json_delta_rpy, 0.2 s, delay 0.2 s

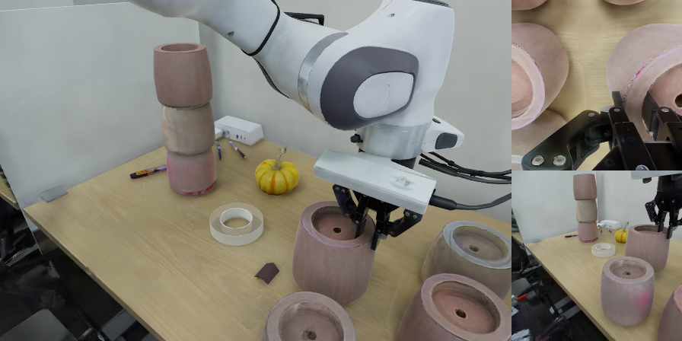R 508 -277 182, 1 0 -100, 1 100 0, 23. Camera 76 -368 556, 69 50 -52, 59 -81 0

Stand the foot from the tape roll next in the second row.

{"arm": {"position": {"x": -1.1, "y": -7.7, "z": -11.4}, "grip": 0.00}}
